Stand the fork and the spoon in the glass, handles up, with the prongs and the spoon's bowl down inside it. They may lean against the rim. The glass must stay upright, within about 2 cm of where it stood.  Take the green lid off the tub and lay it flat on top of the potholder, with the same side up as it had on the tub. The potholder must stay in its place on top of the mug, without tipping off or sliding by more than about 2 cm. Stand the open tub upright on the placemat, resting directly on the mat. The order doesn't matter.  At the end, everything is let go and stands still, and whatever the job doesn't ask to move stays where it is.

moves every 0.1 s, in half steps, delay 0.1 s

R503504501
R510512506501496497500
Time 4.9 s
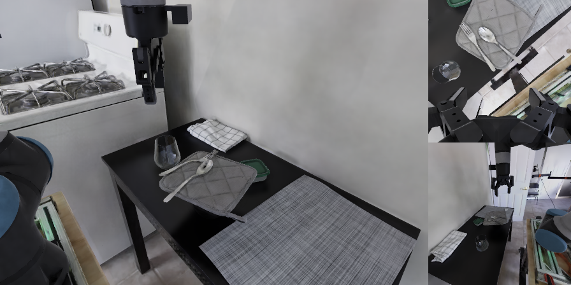C532 R470547366501600500501500400085

R521526511503494494500
R529542518505488492500
R537556523506486490500
R540566528506482487500
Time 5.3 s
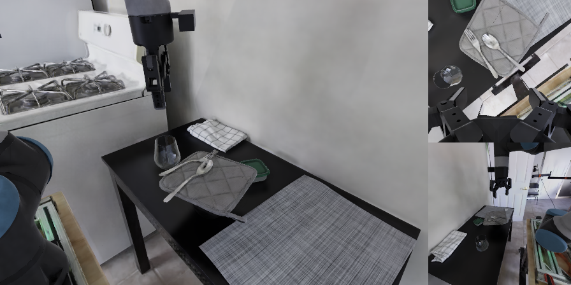C532 R474551369505600503506502400085

R541574529507480484500
R539580530509478483500
R536584530509476483500
R529584529508476482500
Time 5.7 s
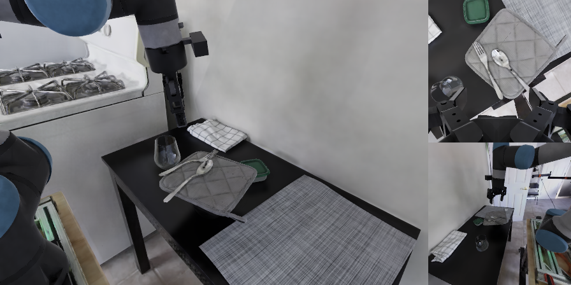C532 R482564374515598509518506402085

R523582528507474480500
R515580526506474478500
R507576524506474478500
R499570522504476479500
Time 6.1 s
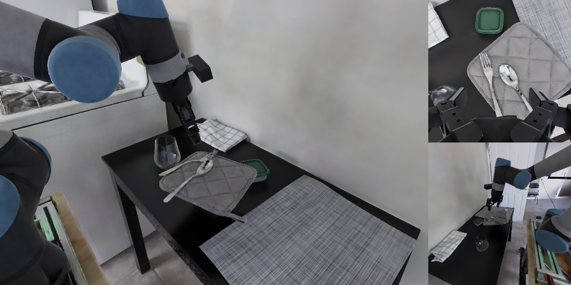C532 R487577379527595516534506406085

R492562518505478481500
R488554514503478482500
R483546510504480484500
R481538507503484485500
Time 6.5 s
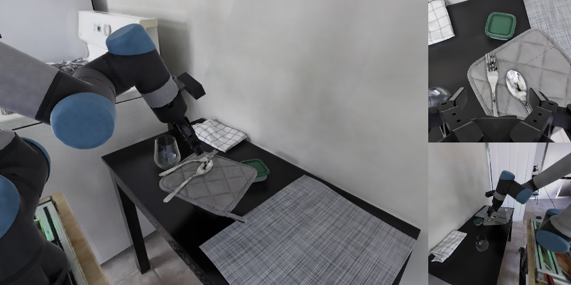C532 R487587382537590523548503412085

R482530506502488487500
R483524503499490491500
R488516503500492496500
R491510501
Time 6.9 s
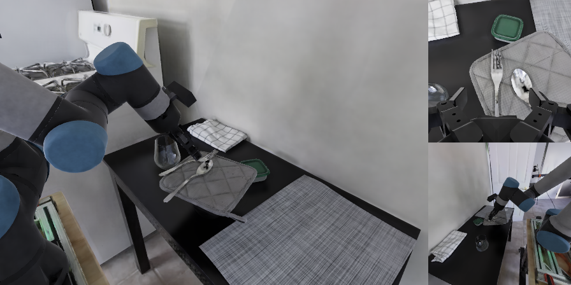C532 R485591383542587527554500416085

R495506499
R495506499
R495506499
R495506499
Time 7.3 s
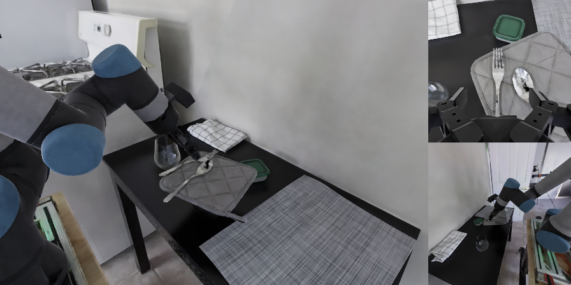C532 R484592383542586528555500417085

R496504498
hold
hold
hold
